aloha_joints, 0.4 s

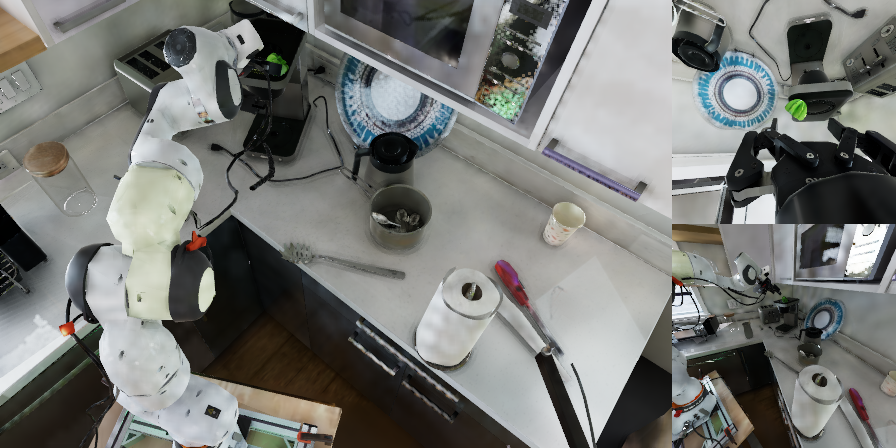R joints -9 2 15 -96 -19 146 24, 745 50 426, 75 -10 -65, 13 99 0, 87. Camera -168 -367 1176, 55 14 -82, 24 -97 0
[-0.153, 0.032, 0.258, -1.679, -0.338, 2.549, 0.411, 1.00]

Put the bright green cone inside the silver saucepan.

[-0.154, 0.046, 0.258, -1.660, -0.355, 2.555, 0.425, 1.00]
